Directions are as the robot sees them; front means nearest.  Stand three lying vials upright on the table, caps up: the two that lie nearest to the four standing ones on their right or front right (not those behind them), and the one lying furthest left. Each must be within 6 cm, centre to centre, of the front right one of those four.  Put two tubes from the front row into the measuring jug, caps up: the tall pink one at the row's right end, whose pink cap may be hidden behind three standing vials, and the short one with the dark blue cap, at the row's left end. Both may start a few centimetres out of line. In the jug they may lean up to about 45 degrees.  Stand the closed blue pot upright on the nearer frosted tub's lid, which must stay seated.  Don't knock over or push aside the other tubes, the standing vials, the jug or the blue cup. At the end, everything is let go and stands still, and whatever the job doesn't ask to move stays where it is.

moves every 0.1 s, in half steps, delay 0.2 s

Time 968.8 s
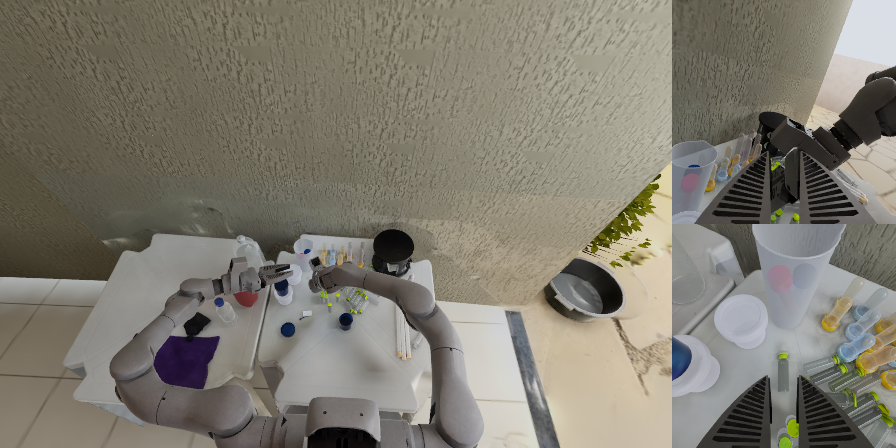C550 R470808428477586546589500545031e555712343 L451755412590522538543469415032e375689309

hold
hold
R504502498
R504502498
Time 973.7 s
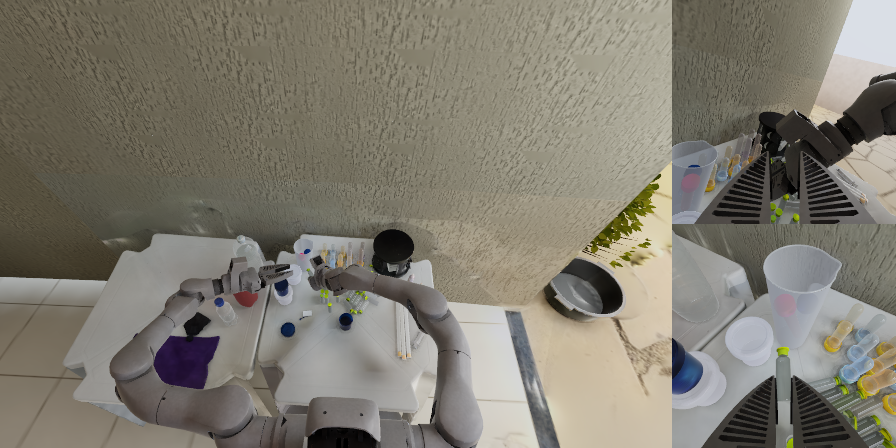C550 R468800431467578553586502551016e564716341 L452756412590523538544468416032e375689309

R509456490516494519500 L537500491476500505500
R511448478524490522500 L546508490466498507500
R520460459525490524500e598540438 L547516487463500509500
R525472449525490524500e593548425 L540524488463502509500
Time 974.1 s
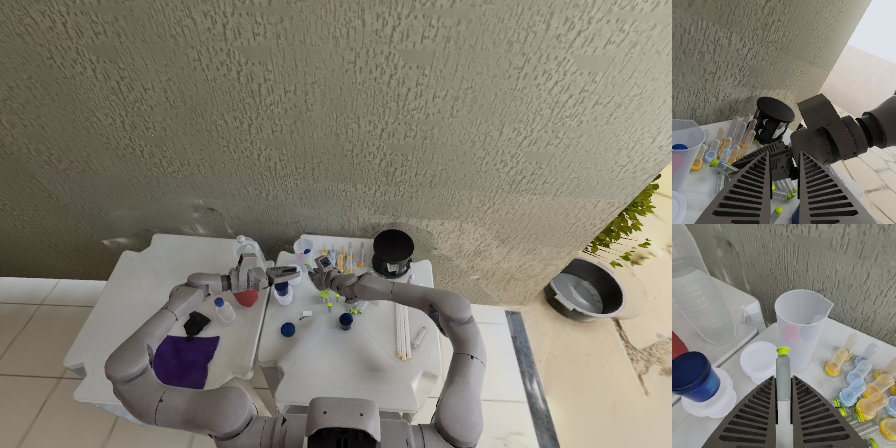C550 R468788430454564561582505557016e580717336 L459757411588534534547454424032e375685309

R529490434522490523500 L527536493464500508500
R531500427521490524500 L516542498466500507500
R524504447513494516500 L510534498476500505500
R524506447513494516500 L512538497478500505500
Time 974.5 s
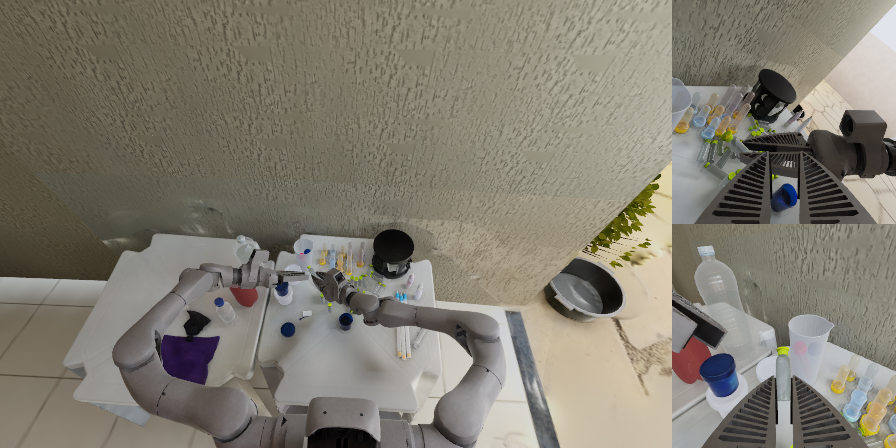C550 R473782418438540567575505566016e598725321 L465764409585547523550437441032e379682317

R523498439518490518500 L510548498474500506500
R525506444513494516500 L509544496479500506500
R513504473504498509500e513522462 L523538497486502503500
R502502488e504514483 L528536499492500501500
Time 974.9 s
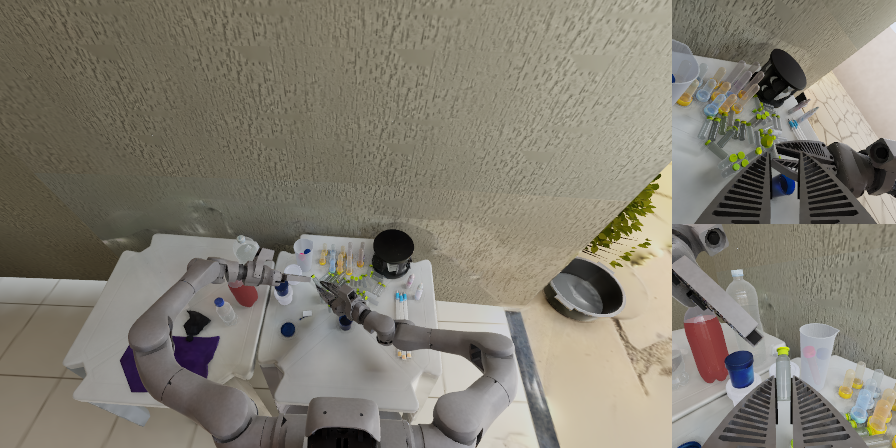C550 R478782408432526568571504570016e605730310 L467770409584553516553431450032e384682325

R499506492 L530534499494500500500
R497504493 L523528499
R498502494 L517520500
R496500495 L513516499
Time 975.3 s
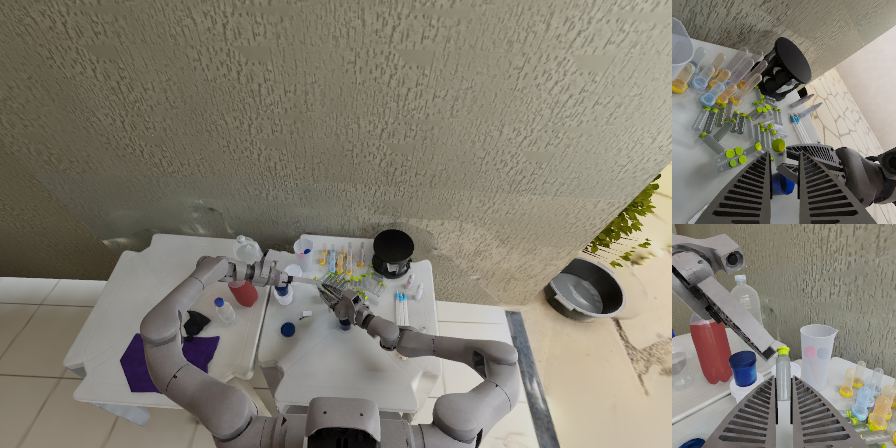C550 R478782407431525568571506570016e606732307 L472775410583554513553429453032e388683329

R498500496 L513516501
L513514501
L511512500
L509512501
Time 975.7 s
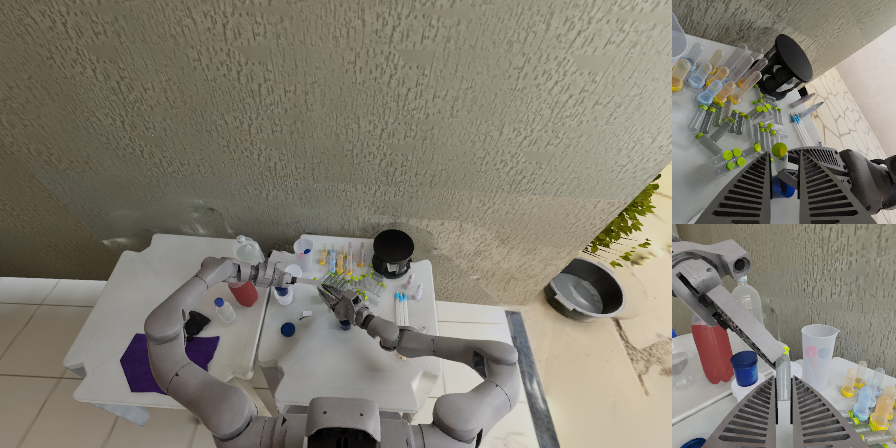C550 R478782407431525568571506570016e606732307 L474777410583554513553429453032e389685330

L511510500
L511510500
L509508501
L506506500
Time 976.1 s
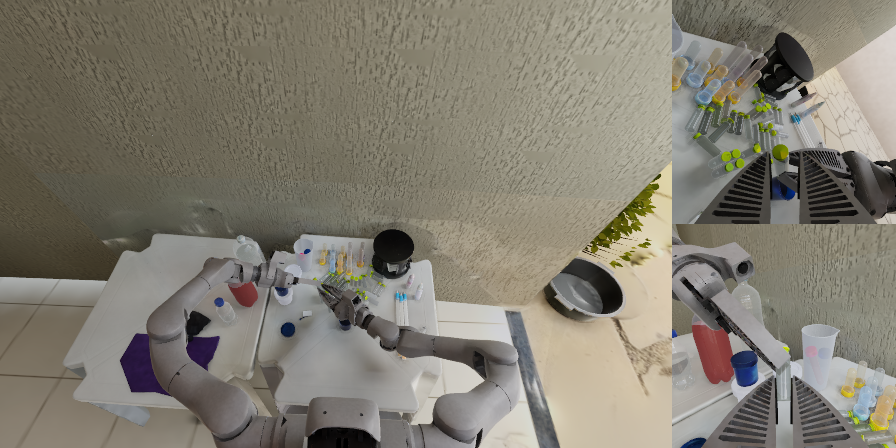C550 R478782407431525568571506570016e606732307 L476779410583554513553429454032e390685331

L502504499
L502504499
L502504499
hold
hold
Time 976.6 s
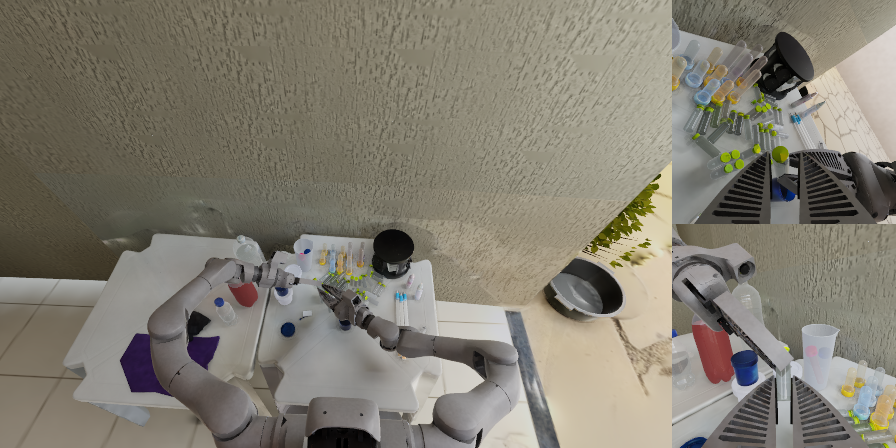C550 R478782407431525568571506570016e606732307 L477779410583554513553429453032e390686331

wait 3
L500500500498500501482
L500500500498500501482
L500498500498500501492
hold
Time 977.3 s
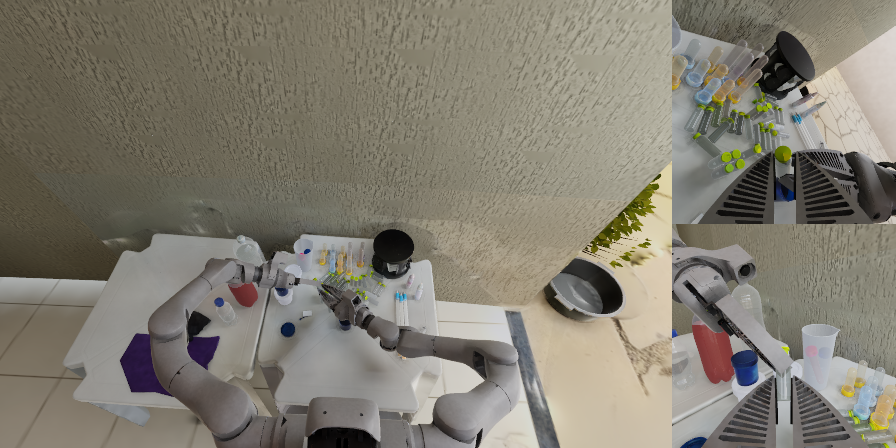C550 R478782407431525568571506570016e606732307 L477780410583554513554429454020e390686332

hold
hold
L502498499500500500506
hold
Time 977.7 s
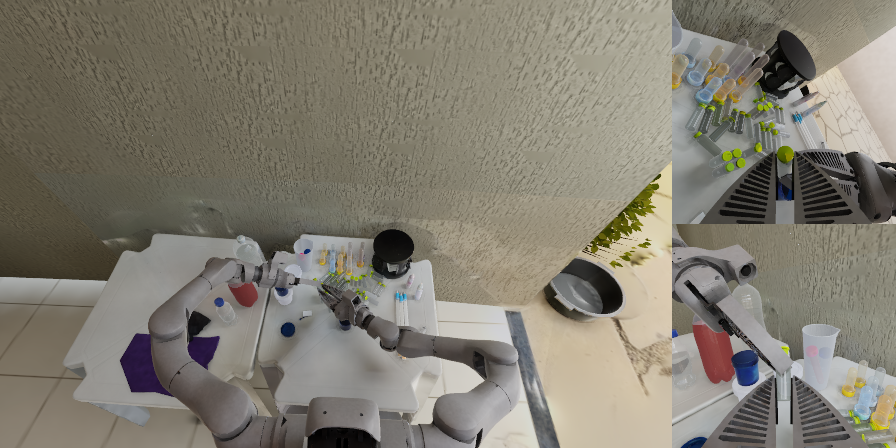C550 R478782407431525567571506570016e606732307 L476780410583555513554429454017e390686332

hold
hold
R500500500500500500517
R500500500500500500517
